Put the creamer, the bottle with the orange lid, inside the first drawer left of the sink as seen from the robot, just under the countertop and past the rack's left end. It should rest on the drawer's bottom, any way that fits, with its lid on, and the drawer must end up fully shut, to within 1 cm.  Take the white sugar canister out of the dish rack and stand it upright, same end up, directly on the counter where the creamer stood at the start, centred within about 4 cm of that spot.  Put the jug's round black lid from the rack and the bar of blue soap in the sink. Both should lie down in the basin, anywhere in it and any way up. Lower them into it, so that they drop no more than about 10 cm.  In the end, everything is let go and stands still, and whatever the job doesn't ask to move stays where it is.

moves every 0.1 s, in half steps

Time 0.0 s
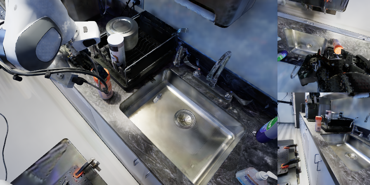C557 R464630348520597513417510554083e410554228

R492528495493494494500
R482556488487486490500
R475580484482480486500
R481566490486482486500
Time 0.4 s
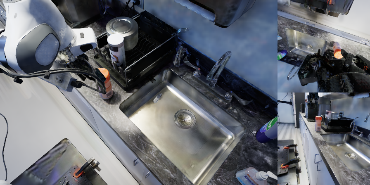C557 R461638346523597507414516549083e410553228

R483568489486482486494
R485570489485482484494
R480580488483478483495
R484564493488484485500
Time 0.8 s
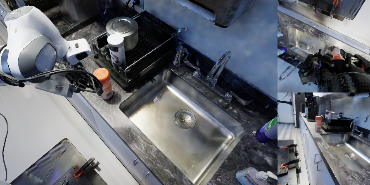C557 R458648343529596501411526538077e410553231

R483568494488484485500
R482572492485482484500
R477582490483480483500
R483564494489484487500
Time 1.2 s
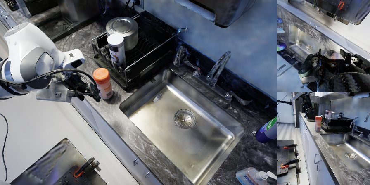C557 R454659341536593496411536527077e411553235

R478568500490484487494
R477570502490482485494
R471580503486478482494
R476566505490484487500
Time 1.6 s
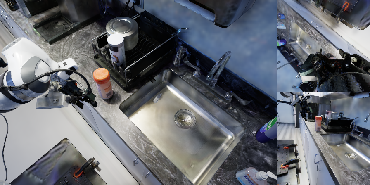C557 R450669339544590493412544515070e413552240

R471568513493482488500
R469568521494480485500
R463576525493476483500
R467564521496482489500
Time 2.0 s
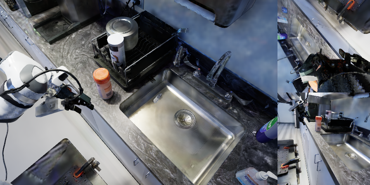C557 R445679340553585495415553503070e416552249

R460564530498482490493
R458562542500480489493
R449566552502476489494
R455556545501482491500
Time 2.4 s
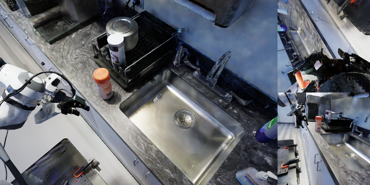C557 R439688344559581502419559492063e422553259

R451552551501484491500
R448550559505482490500
R438550567506478487500
R446544555505484490500
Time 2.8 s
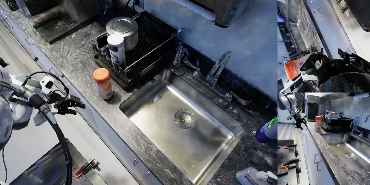C557 R431695350562577511424563484063e429557272

R445542558507484491495
R446540566509482490495
R445542573510480487500
R455536560509484490500
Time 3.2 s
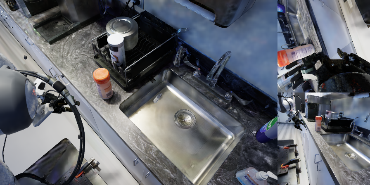C557 R423700357564574521430568478058e431563283

R452538564509484490500
R450536569511482489500
R444536577515480488500
R454532563511484489500
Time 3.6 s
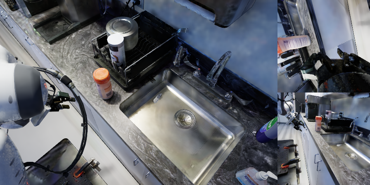C557 R415705365565569532435572474058e430569292

R452534564513484489496
R450534569513482489500
R444536577515480488500
R454530565513484490500
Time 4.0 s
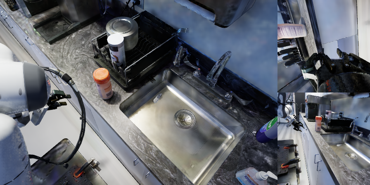C557 R406710374564564543442576472054e427576300

R453532566513484489500
R450534571513482489500
R444536577515478488500
R454530565513484490500
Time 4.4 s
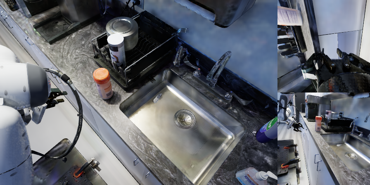C557 R399714382561559553449580470054e422583305

R453532566513484489495
R448532570515482488495
R442534576516478487500
R452528564513482490500
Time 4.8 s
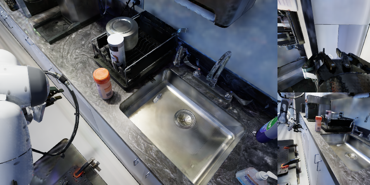C557 R391719390557553563456584469049e417590310

R451530566515482488500
R448530572515480488500
R442532578516478487500
R453528566513482489500
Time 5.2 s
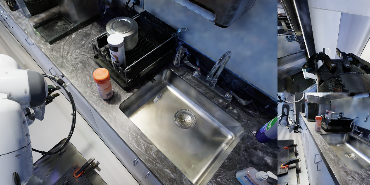C557 R383723398552546572463588470049e412598313

R462532573513484489500
R469534581513484489500
R477530578511486489500
R492530574507490491500
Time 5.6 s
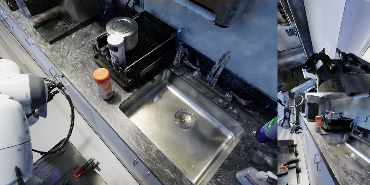C557 R378728406548540578469591472049e408606316

R503526568504494494500
R507522562502496495500
R504514548
R503512542
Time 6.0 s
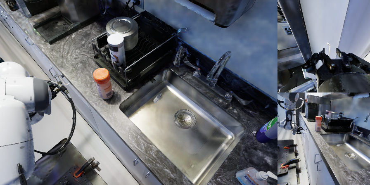C557 R380731413548538579470592474049e408611317

R502512538
R503510535
R503510535
R504510533
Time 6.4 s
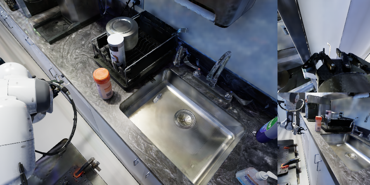C557 R381732416548538579471592474049e408613318

R504510533
R504510533
R502508527
R500506522499496498460
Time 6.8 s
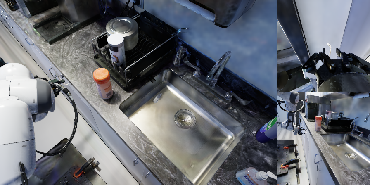C557 R382733418548538579471592474048e408615318

R498504518499496498460
R498502516499496498460
R498500516499496498461
R498500516499496498470
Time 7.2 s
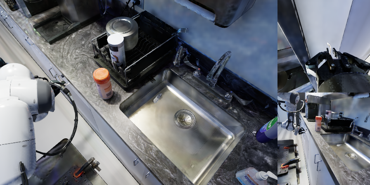C557 R382734419547538580471592473016e408615318

R499500513499498498479
R499500509500498500488
R500496504500500500494
R500496504500500500494
R500496504500500500494
R500496504
R500496504
R500496504
R500496504
R500496504
R500496504
R500496504
R500496504
R500496504
R500496504
R500496504
R500496504
R476496483
R456496464
R435496444
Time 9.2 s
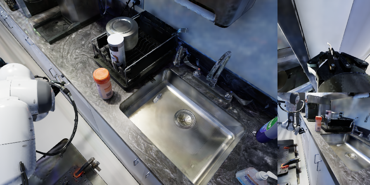C557 R382734419547538580472592473006e408616318

R415496424
R401496410
R393496402
R391496403
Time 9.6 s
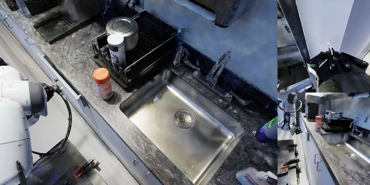C557 R372734410549537579473593474006e402615316

R395496406
R400496408500496504494
R403496411500496504494
R404496413500496504494
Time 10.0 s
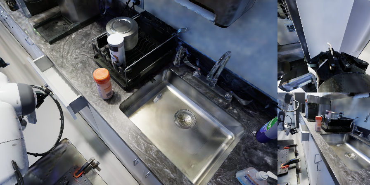C557 R360734398548537580473593474006e395615314

R405496415
R405496415
R405496415
R411496419
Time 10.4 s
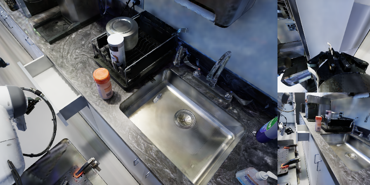C557 R349734388548537580473593473006e389615311

R428496436
R438496445
R448496454
R455496462
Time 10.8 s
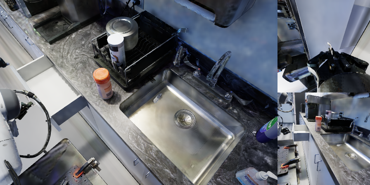C557 R342733381546537580473592473006e384616308

R458498465
R462498468
R462498470
R465498471
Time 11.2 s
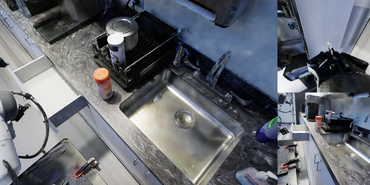C557 R339733378546537580473592473006e383617307

R465498471
R465498471
R466498473
R471498475
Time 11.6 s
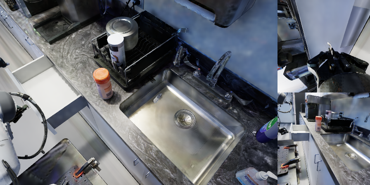C557 R337733376546537580473592473006e381617307

R475498480
R478498483
R482498486
R482498486
R482498486
R482498486
R482498486
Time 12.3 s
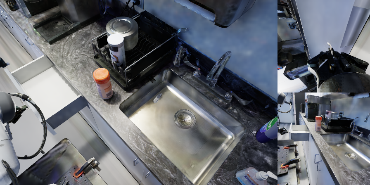C557 R336733376546537580473592473006e381617306

R482498486499502503520
R482498486499502503520
R482498486499502503520
R491498488501502502512
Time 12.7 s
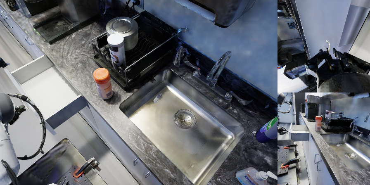C557 R333733374545538581472592472024e380618306

R504498494
R514498499
R515496501
R513496501
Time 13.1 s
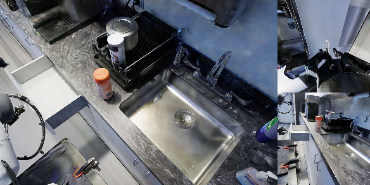C557 R333733374546538580472592473026e380618306

R509498501
R507498502
R504500500
hold
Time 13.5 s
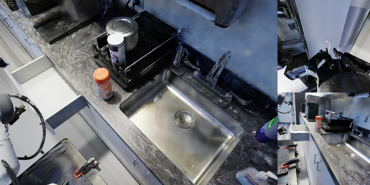C557 R334733374547538580472592473026e380618306

R489476459501502502512
R476452421502504506512
R507422403510510515522
R542394404518512523514
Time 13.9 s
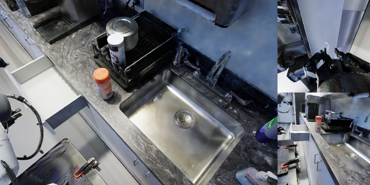C557 R332729365549539578465591477042e380614305

R584378424524516529521
R617370442526518533514
R598400466518512523513
R608400473518514523506
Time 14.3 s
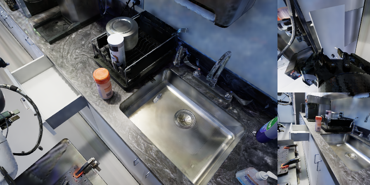C557 R344715357553537577451587491063e386598302

R612400474519518527505
R622392472522522534506
R628382472523522536506
R634382476523524538511
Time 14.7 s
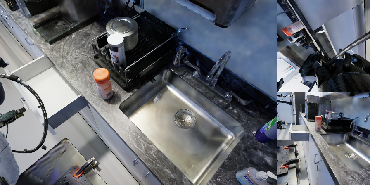C557 R360702354558538572438578509072e397584298

R638382481523524538505
R630398486524522534510
R616412489522518528505
R604426492520516524505
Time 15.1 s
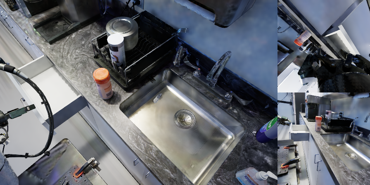C557 R378689353561540568428564527081e408568287

R571448490515510516500
R569454495515510516500
R572458498515514518500
R582458502517516521500
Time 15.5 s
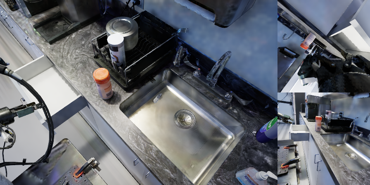C557 R389683354564539566426555538082e412561277

R591456508519518521500
R597456512519520521500
R595458512519520521500
R595462517521520520500
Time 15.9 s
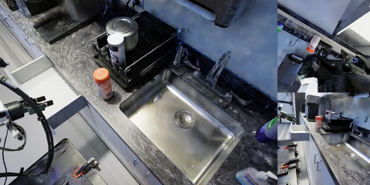C557 R403678356568540562427543552082e415557269

R595466519521520520500
R593470519521520520500
R592474522521520520500
R593474524520520518500
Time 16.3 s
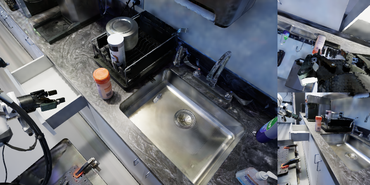C557 R417674359572540556432530566082e417554263

R590476527520520518500
R589476530520518518500
R589478530520518518500
R583478530520516518500
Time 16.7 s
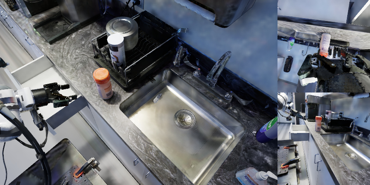C557 R431671363576541550440517578082e419554261

R559482524514510514500
R546482525513508512500
R537482524511506511500
R534484526511504511500
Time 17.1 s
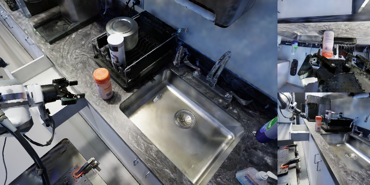C557 R440669365578542547445509583082e421553260

R533486524510502509500
R528488521507502508500
R522488519507500506500
R518490519505498507500
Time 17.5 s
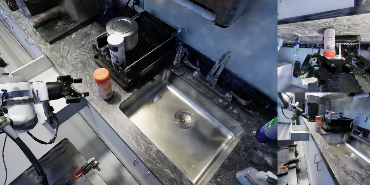C557 R444669366578543545449504586082e422553260

R516490519504498505500
R518490519504498505500
R515488518506498504500
R511490517504496505500
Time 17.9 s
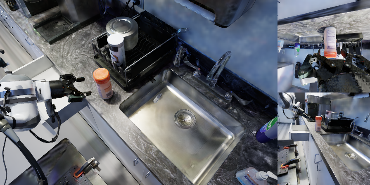C557 R447668367579543544451501587082e422553260

R506492515503496503500
R503492514501494502500
R501494513501494502500
R501494513501494502500
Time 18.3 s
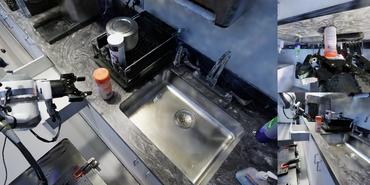C557 R447668368579544544451501587082e422553260

R501494513501494502500
R502494510
R500494506
R499496503
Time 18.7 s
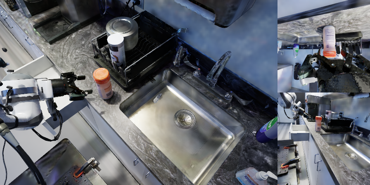C557 R447667369577544546449499586082e422553259

hold
hold
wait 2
R516512507
R529524514
